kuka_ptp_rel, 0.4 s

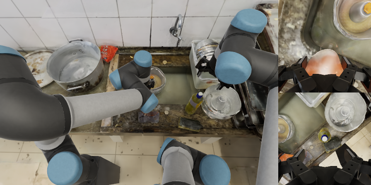R joints -205 -116 115 -89 -90 18, 334 -287 326, 1 -1 -100, -68 -73 0, 85. L joints -231 -78 119 -128 -89 -71, 406 -2 95, -1 4 -100, 34 -94 -4, 74. Camera -29 -19 885, 48 3 -88, 2 -100 -2

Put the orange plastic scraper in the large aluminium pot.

L: PTP_REL {A1 11.28, A2 -6.09, A3 -3.41, A4 9.17, A5 0.24, A6 11.27}
L: GRIP(60.4)
